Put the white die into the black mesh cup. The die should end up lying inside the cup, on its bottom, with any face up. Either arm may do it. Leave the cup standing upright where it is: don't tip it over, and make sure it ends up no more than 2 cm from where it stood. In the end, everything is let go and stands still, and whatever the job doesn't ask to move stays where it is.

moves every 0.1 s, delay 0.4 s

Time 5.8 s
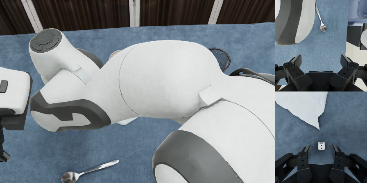C562 R456709345500600500485500401045e532586277 L439643300499600498500498400085e441556183

R499501501500499501460
R500501500500500500460
R500501500500500500468
R500500500500500500478
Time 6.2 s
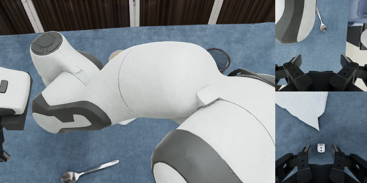C562 R456710345500600500486500401041e532586277 L439643300499600498500498400085e441556183

R500500500500500500485
R500500500500500500485
R514483504500500500485
R528466508
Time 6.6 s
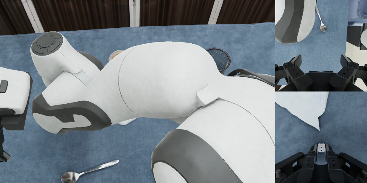C562 R456710345500600500486500401015e532585277 L439643300499600498500498400085e441556183

R538464509
R534477506
R528491504
R517495503
R520489504
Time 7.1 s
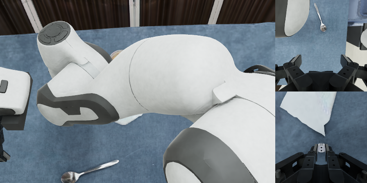C562 R466699349500600501486501401015e537581275 L439643300499600498500498400085e441556183

R525489504
R534488508
R523492505
R519494503
